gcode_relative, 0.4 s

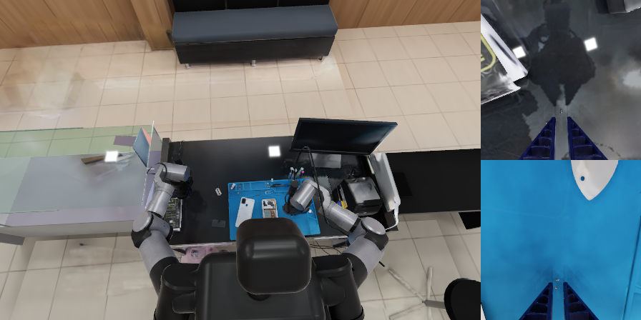R 304 -238 17, 1 0 -100, 0 -100 0, 12. L 446 302 22, 0 1 -100, 94 -34 0, 13. Camera 30 36 1225, 45 -1 -89, -5 -100 -1

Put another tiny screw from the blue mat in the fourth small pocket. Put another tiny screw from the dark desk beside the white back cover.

T1 G91 G1 X0.1 Y0.1 Z0.0 A0.0 B0.0 C0.0 S13.0
T2 G91 G1 X-0.5 Y-1.4 Z-4.3 A0.0 B0.0 C-0.2 S13.4
